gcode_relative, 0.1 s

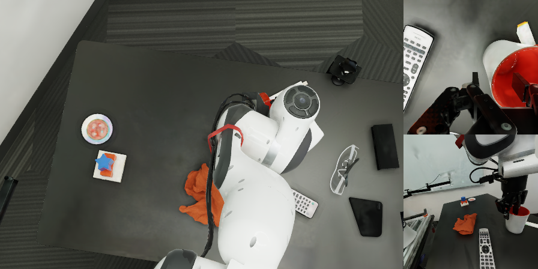R 557 -187 103, 7 1 -100, 100 6 7, 50. Camera 257 -17 1308, 22 2 -98, 9 -100 0

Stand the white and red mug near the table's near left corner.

G91 G1 X-0.6 Y0.2 Z-0.8 A0.0 B0.0 C0.0 S50.3
